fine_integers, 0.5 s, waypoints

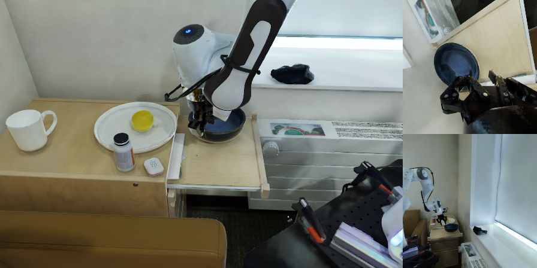R 547 160 244, 15 -25 -96, -49 82 -29, 50. Camera -71 564 829, 66 -41 -64, -53 -85 0
54729,16031,24438,-8027,29254,-4293,5032

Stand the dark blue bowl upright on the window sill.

55997,15544,21168,-8045,29193,-4411,5006
